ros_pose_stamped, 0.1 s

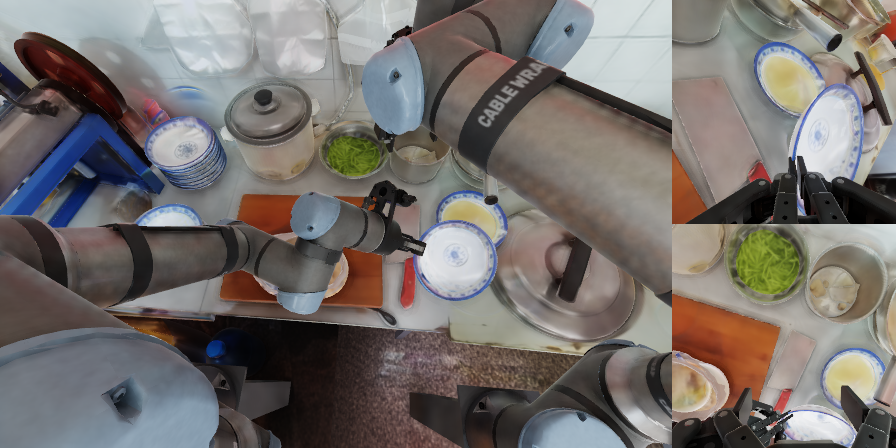R 490 -96 280, 0 0 -100, 34 -94 0, 88. L 347 -137 112, 17 -68 -71, -51 -68 53, 5. Camera 73 0 744, 45 7 -89, 8 -100 -4
right_pose: {position: {x: 0.4905, y: -0.0962, z: 0.2799}, orientation: {x: -0.985, y: -0.170, z: -0.001, w: 0.000}}
right_gripper: {position: 0.0876}
left_pose: {position: {x: 0.3473, y: -0.1370, z: 0.1117}, orientation: {x: 0.900, y: -0.218, z: 0.174, w: 0.336}}
left_gripper: {position: 0.0053}

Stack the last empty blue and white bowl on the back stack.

right_pose: {position: {x: 0.4905, y: -0.0961, z: 0.2798}, orientation: {x: -0.985, y: -0.170, z: -0.001, w: 0.000}}
left_pose: {position: {x: 0.3899, y: -0.0615, z: 0.1432}, orientation: {x: 0.932, y: -0.044, z: 0.183, w: 0.311}}
left_gripper: {position: 0.0002}
